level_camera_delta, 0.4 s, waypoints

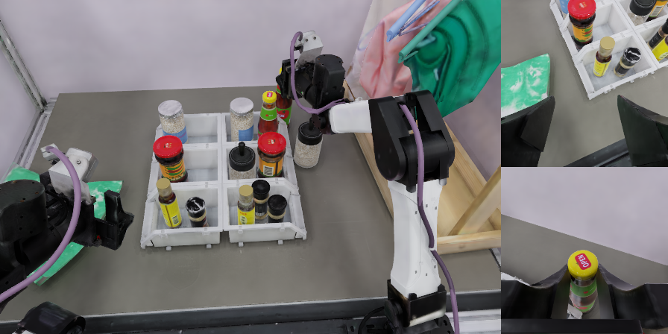R 91 596 812, -43 9 90, 90 0 44, 33. L -253 564 377, 29 41 86, 95 0 -32, 81. Camera 765, 0 76 65, 100 0 0

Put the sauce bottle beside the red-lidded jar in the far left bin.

R502464509504504501467 L500500500500500500501
